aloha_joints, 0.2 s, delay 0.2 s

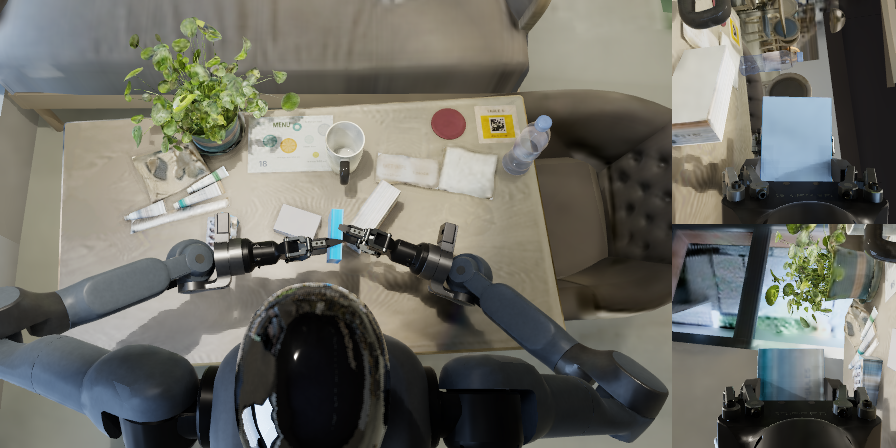R joints -58 35 -15 101 110 -26 -40, 343 -24 182, 31 94 12, 12 9 -99, 65. L joints 18 -26 59 -110 -122 17 31, 312 -25 178, 15 -99 -8, -11 -9 99, 71. Camera 6 -15 1267, 31 -1 -95, 0 -100 1
[0.314, -0.452, 1.032, -1.915, -2.121, 0.304, 0.543, 0.69, -1.015, 0.612, -0.264, 1.769, 1.921, -0.448, -0.694, 0.63]

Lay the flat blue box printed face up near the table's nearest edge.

[0.314, -0.453, 1.031, -1.913, -2.122, 0.305, 0.542, 0.94, -1.016, 0.612, -0.264, 1.773, 1.923, -0.446, -0.691, 0.60]
